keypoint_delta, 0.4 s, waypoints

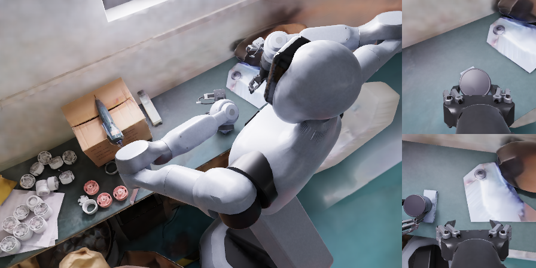R 242 1116 902, -5 98 20, 77 -9 64, 89. L 76 1205 820, -1 84 54, 99 -5 9, 73. Camera 1311, 0 86 52, 100 0 0

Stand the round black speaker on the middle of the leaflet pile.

R500500500496500497503500503 L509510506485501498515499502
